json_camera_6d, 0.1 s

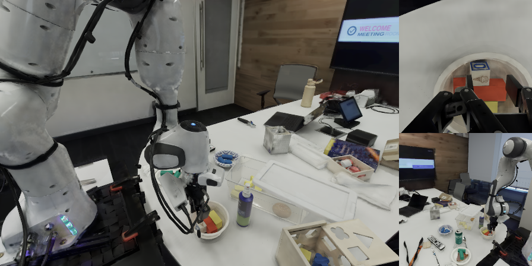R -10 284 671, 2 89 45, -48 -39 79, 45. Camera 652, -2 -89 -46
{"arm": {"position": [-0.010, 0.284, 0.671], "rotation": [-0.877, 0.229, -0.422, -0.480, -0.389, 0.786], "gripper": 0.045}}

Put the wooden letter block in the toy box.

{"arm": {"position": [0.000, 0.289, 0.674], "rotation": [-0.886, 0.226, -0.405, -0.463, -0.398, 0.792], "gripper": 0.045}}
